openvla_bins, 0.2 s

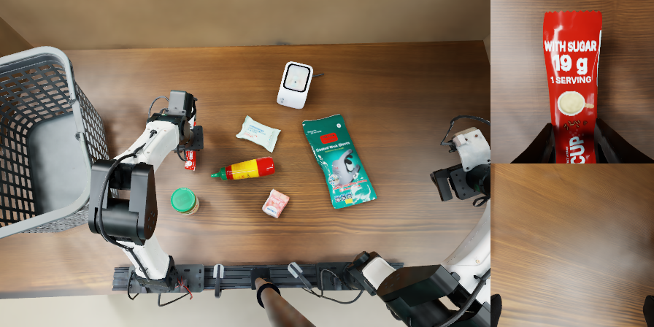R 489 13 707, 14 -18 97, 90 -39 -20, 103. L -167 -61 938, 1 8 100, 100 -4 -1, 27. Camera 912, 0 -31 -95

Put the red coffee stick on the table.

128 128 128 128 128 128 255 128 129 132 129 128 128 61
